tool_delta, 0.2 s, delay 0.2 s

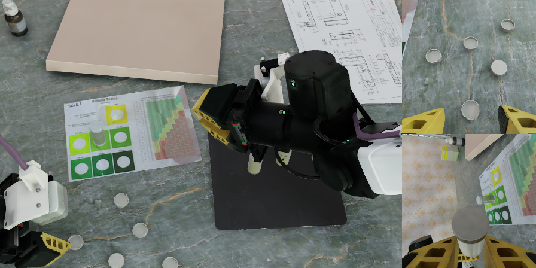R 9 576 414, -83 37 42, 37 93 -9, 19. L -186 652 273, 71 69 14, 19 1 -98, 44. Camera 711, 1 83 55, 100 -1 0

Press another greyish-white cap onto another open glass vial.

R502499500500501383481 L500500500500500500499
